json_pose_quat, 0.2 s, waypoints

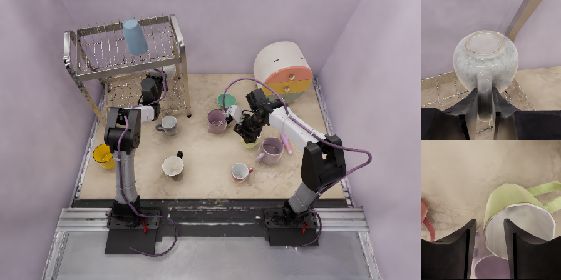R 318 -148 106, 17 35 -92, 92 -40 2, 36. L 640 235 135, 99 -11 -1, -11 -99 -1, 16. Camera -169 15 954, 49 -1 -87, 0 -100 1
{"right": {"position": [0.318, -0.148, 0.106], "rotation": [0.103, -0.817, -0.540, -0.173], "gripper": 0.036}, "left": {"position": [0.640, 0.235, 0.135], "rotation": [0.035, 0.709, -0.045, 0.703], "gripper": 0.016}}

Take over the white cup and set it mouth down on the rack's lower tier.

{"right": {"position": [0.316, -0.150, 0.085], "rotation": [0.098, -0.824, -0.534, -0.162]}, "left": {"position": [0.637, 0.236, 0.106], "rotation": [0.033, 0.729, -0.048, 0.682], "gripper": 0.044}}
